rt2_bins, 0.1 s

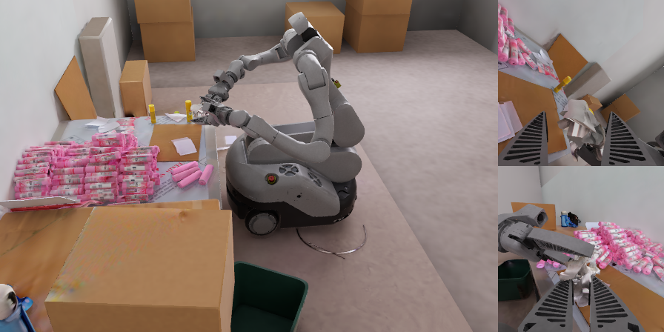R 435 -27 132, 55 79 -26, 82 -57 -1, 29. L 466 1 150, 60 -78 -21, -43 -53 73, 107. Base. Camera 431 1846 1084, -9 -82 -56, -99 11 0

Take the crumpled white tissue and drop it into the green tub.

0 128 128 128 128 128 128 255 129 127 128 128 128 128 30 128 128 128
